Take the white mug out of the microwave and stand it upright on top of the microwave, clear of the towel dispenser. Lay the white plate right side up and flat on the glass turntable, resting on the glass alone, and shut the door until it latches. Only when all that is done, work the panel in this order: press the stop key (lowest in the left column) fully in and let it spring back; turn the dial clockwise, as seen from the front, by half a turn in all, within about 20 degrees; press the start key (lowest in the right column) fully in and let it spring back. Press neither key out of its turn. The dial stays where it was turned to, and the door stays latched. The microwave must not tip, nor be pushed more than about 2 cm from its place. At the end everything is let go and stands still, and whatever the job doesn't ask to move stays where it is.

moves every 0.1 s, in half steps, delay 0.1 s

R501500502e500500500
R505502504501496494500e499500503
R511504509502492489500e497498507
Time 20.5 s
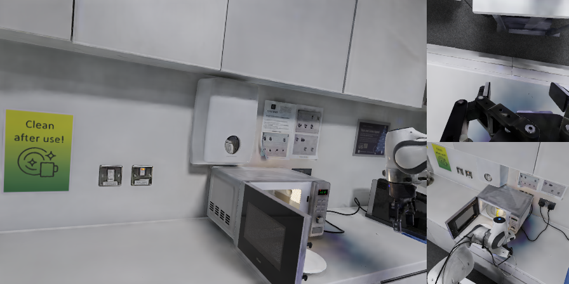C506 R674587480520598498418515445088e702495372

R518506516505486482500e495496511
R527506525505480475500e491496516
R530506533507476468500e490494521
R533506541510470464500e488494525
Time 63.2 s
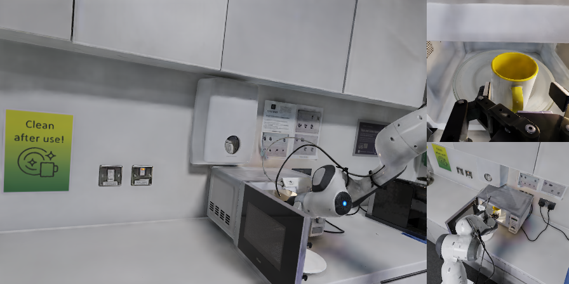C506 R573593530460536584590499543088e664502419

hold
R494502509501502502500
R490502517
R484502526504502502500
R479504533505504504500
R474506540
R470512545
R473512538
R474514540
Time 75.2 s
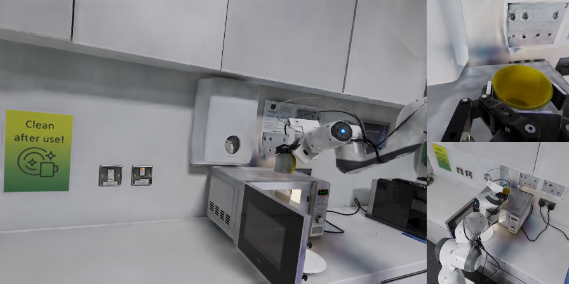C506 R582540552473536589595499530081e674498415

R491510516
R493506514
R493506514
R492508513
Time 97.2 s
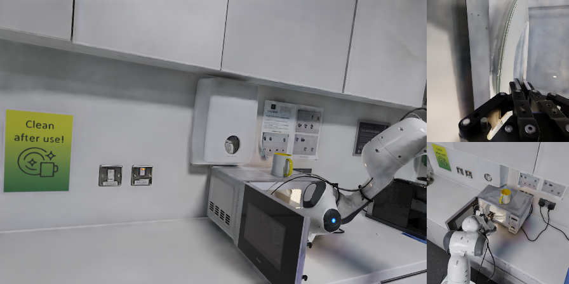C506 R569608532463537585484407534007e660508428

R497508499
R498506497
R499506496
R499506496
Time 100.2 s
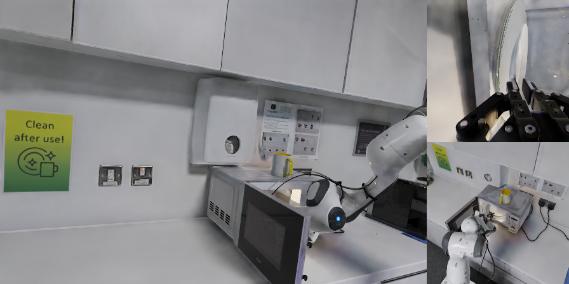C506 R571606527462539584485408536005e663505425

R544474412506502501495
R544478422506504501500
R548476417507504503500
R551476415507506503500
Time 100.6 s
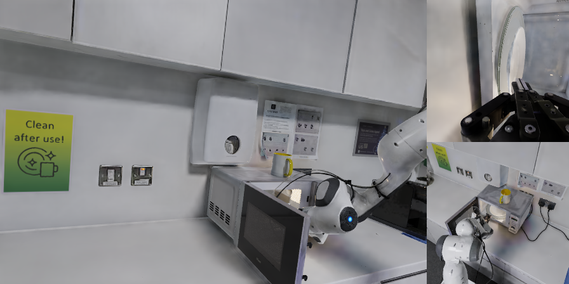C506 R575602517462538584484408535000e668500417

R555474407509506503500
R545478428508506504500
R546476425508504504500
R549474423508504504500
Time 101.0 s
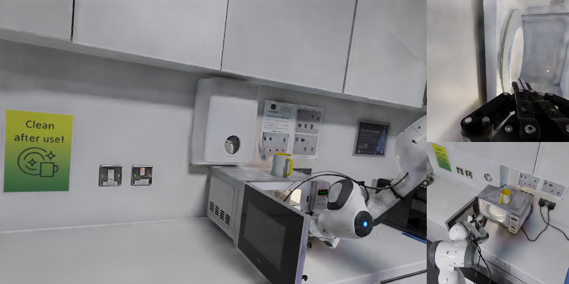C506 R580600507462537585485407534000e673496408

R554472412509506503500
R542476430508504504500
R544474426509504503500
R548472424509504503500
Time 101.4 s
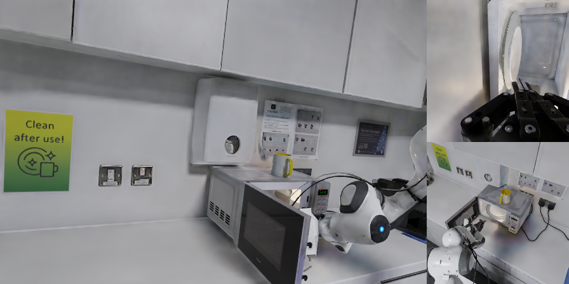C506 R585597497463536586486407533000e679494400

R554470415509506503500
R555468407511504505500
R559464405512504504500
R561462405513504501500
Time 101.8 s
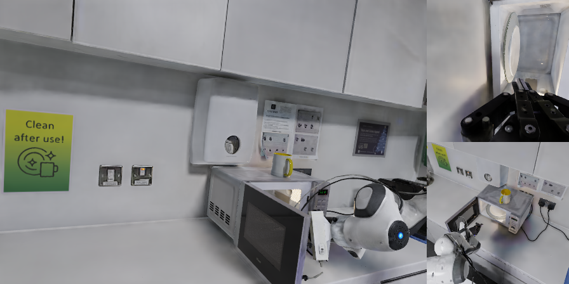C506 R590595485463534587488406532000e686493390

R550468432513504501500
R545468431513504501500
R543470428511506502500
R542470416510506500500
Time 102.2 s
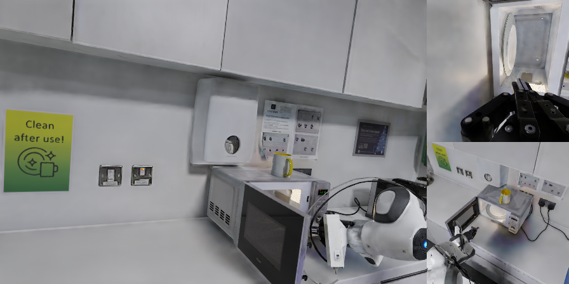C506 R595592474465532588490405530000e695493380

R535470406513506501500
R530470402514508500500
R525472401514510500500
R519476429512508499500
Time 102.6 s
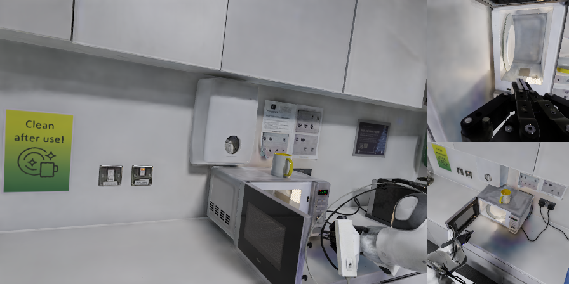C506 R598589459468530590492405529000e703495372

R510482433512508499500
R503486430512512499500
R494490417509514499500
R490492432509510499500
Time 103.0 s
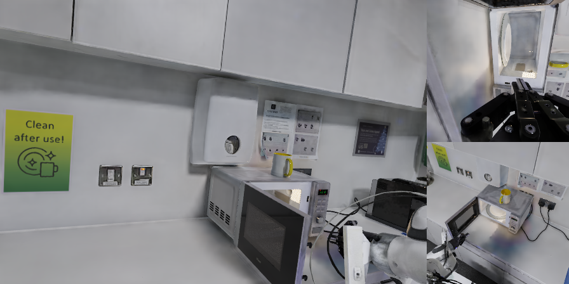C506 R599587448472526593494403525000e707497368

R479494430508510497500
R473496429506514498500
R467500416505516497500
R468504432502512496500
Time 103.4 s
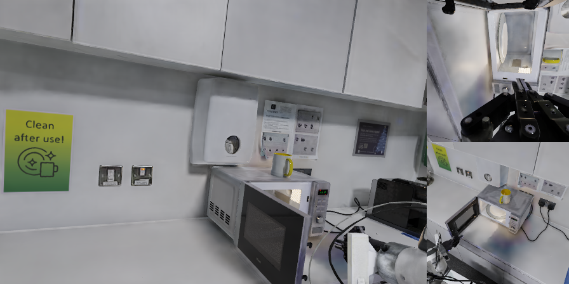C506 R597586437477522595497403522000e704497369

R460506430502514496500
R456506431502516496500
R446506421503518498500
R452510436501514497500
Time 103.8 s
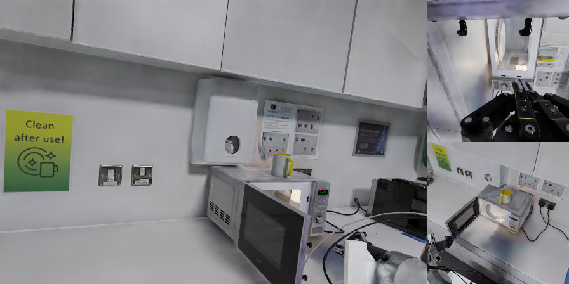C506 R593585428482520596497402520000e697495372

R440516447499514498500
R429516456498516501500
R416514455498518501500
R426516466498514501500
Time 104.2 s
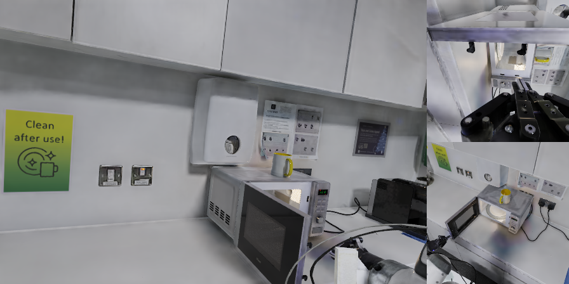C506 R584584419488519597497402519000e680495380

R414518474498512501500
R408516478501512502500
R397512476502512503500
R418512476502508503500
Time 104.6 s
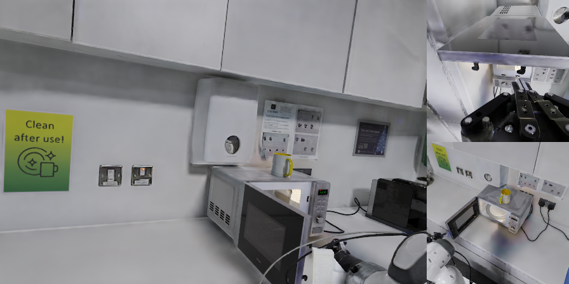C506 R573585415493520598498402519000e663498389

R420516499502510503500
R420512521504510502500
R429506527505510504500
R442504539504508502500
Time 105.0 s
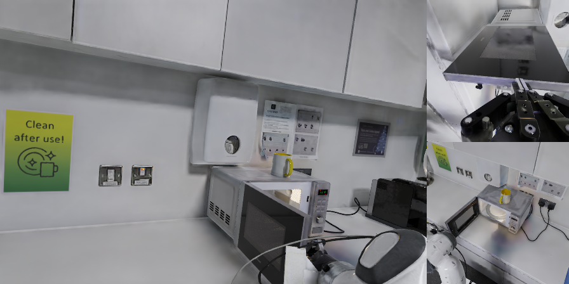C506 R563586417497521598500402521000e652503395

R458504541504506499500
R468498541506504498500
R475496538506502498500
R478496532506500498500
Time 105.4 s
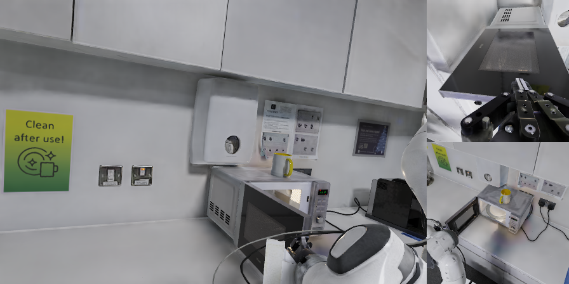C506 R559587423501521598501402521000e648506398

R480498528
R480500523
R480500521
R479502522
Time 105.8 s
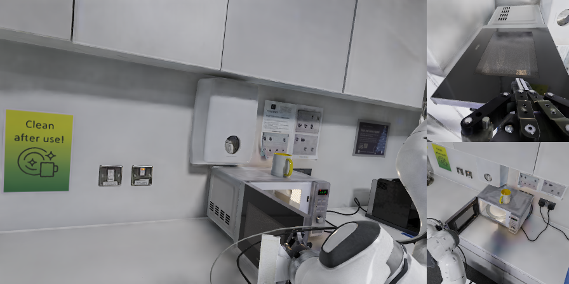C506 R558586427502520598501402520000e647506399

R479502522
R479502522
R481502515
R482502510
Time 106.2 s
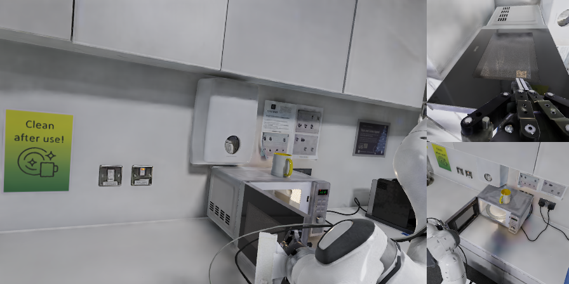C506 R558587429502520598501402520000e647506399

R485500506
R483500504
R488502503
R491504501
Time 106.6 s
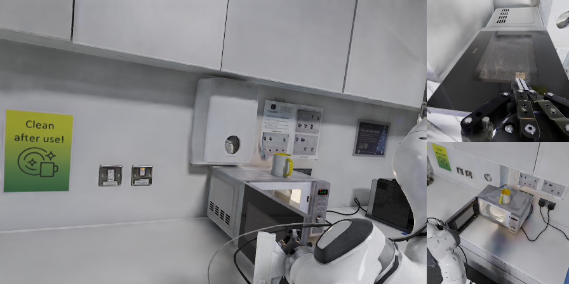C506 R556586430501519598501402519000e647506400

R496504501
hold
hold
R501496497
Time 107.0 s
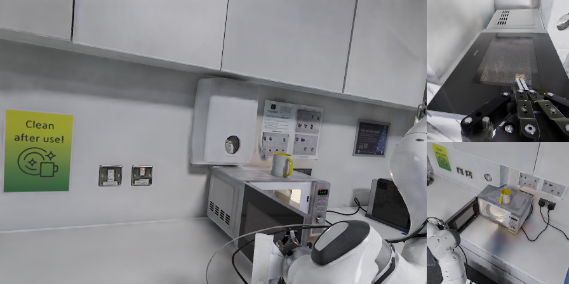C506 R556587430500519598500402519000e646507400

R501496497
R501496497
hold
hold
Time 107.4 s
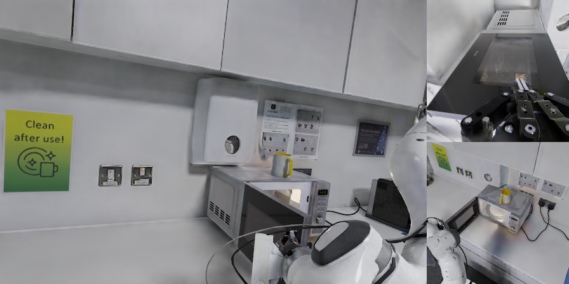C506 R555587430500519598500402519000e646507400

R503498501
R503498501
R503498501
R503498501
R503498501
R503498501
R503498501
R503498501
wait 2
R527498511
R550500524
R576500538
R596502546
R584502538
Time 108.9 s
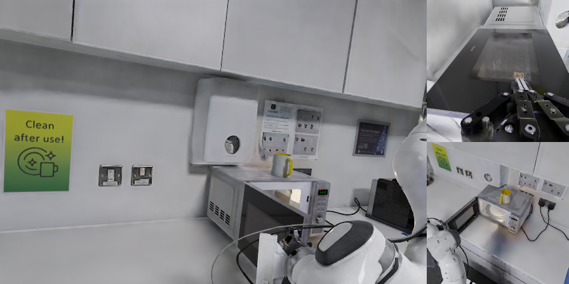C506 R560587433501517598499402517000e649505399

R589502539499498506500
R592504539499496506500
R597506543499496506500
R601506552499496506500
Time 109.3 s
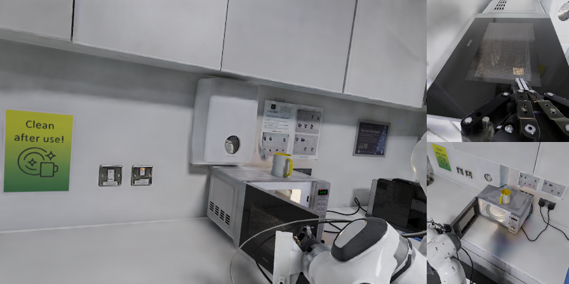C506 R571587440499516599498401516000e660499395

R603504556499496506500
R604504560499496506500
R585502546499496506500
R581502551499496506500
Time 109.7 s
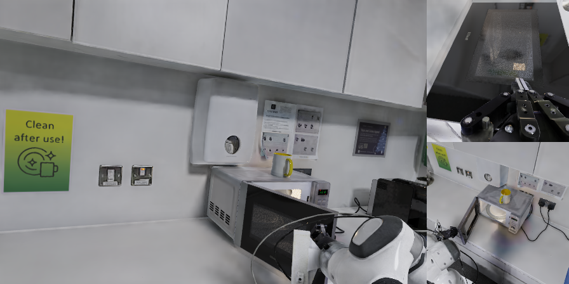C506 R583587448498516599497401516000e671495390

R576502555500494507500
R578504565500492507500
R564504555500492507500
R560504560500492507500
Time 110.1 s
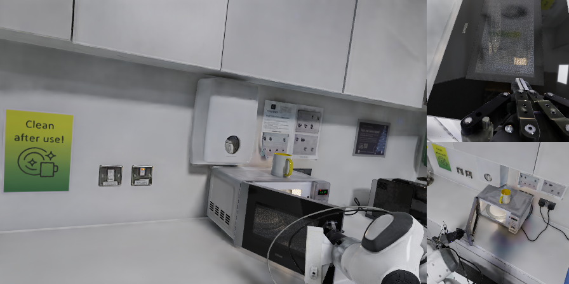C506 R592587457496516599497401516000e680494384

R558504564501492504500
R559504573501492504500
R550506560499494506500
R547508565499492506500
